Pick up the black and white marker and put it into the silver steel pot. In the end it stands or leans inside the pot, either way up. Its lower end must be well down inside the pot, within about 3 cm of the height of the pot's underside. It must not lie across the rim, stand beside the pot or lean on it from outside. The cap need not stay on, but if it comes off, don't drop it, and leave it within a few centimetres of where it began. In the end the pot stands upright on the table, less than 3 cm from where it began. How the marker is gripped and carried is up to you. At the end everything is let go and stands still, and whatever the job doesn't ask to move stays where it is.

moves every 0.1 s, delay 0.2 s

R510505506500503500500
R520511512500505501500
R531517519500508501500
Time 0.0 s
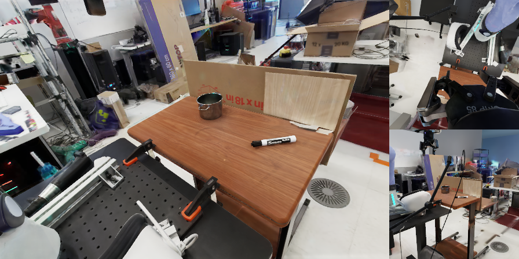C533 R478506311498598481413508549087e382431256

R539521524500511501500
R544522526501512502500
R536516521501510502500
R536515521501510503493
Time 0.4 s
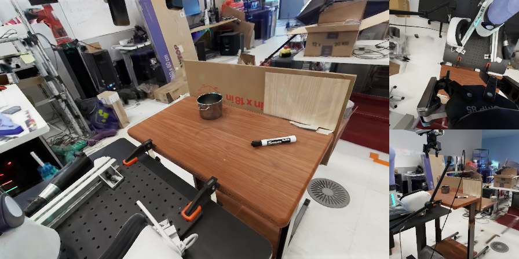C533 R486512316498598481417509554087e388427261

R538515523501510502493
R541517525501511502495
R534514521501509501500
R536516521501510502496
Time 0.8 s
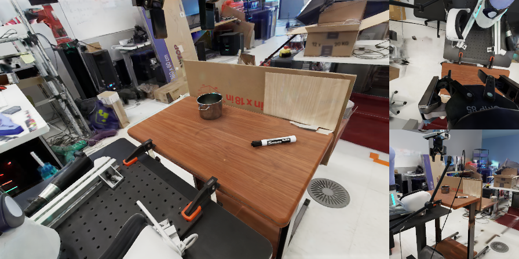C533 R495517321495598482421507561079e399423270

R538518523501510501500
R541519525501511501500
R534516520501509501500
R536517521501509502496
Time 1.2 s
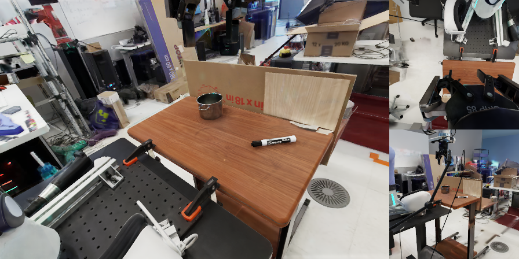C533 R504522326493598483426506567075e409421278

R538519522501510501500
R542521525501511501500
R534517520501509501500
R535519521501509501495
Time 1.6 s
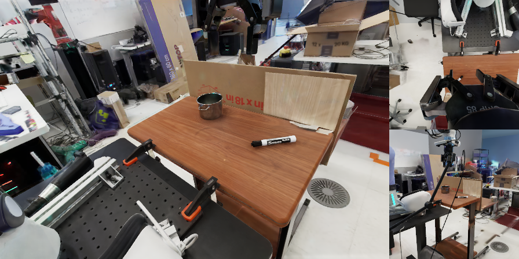C533 R512528331491598484431505572071e420421286

R537520522501510501495
R541522524501511501500
R535518520501509501500
R536520521501510501495
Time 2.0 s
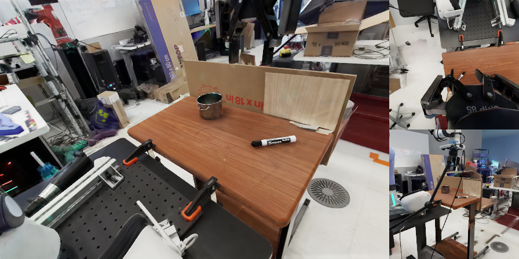C533 R521534337488598485437504578066e430424293

R538522522501511500495
R541524524501512500500
R534520519501510500500
R535523520501510500500
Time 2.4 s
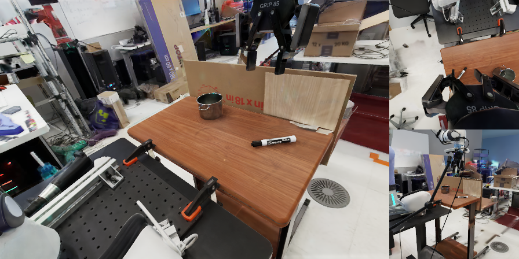C533 R528539341486598486443503582061e438427299

R536525521501511501500
R539527523501512501500
R533522519501510500500
R533525519501511501500
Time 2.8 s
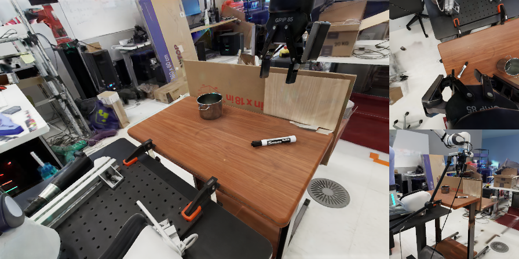C533 R537547347484598488451502587061e448434306

R533527519501513501500
R535530521501514501500
R529525517501511501500
R526526515500511501500
